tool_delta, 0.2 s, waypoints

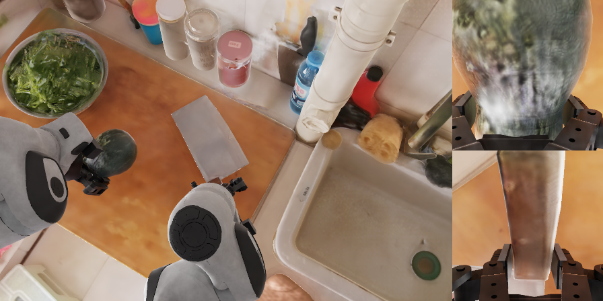R -16 829 210, 7 92 40, -85 26 -45, 32. L -282 833 265, 19 97 18, 63 1 -77, 65. Camera 940, 0 94 35, 100 0 0

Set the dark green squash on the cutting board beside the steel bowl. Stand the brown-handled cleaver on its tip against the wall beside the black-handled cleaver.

R474483489505500483468 L501449508502499486460
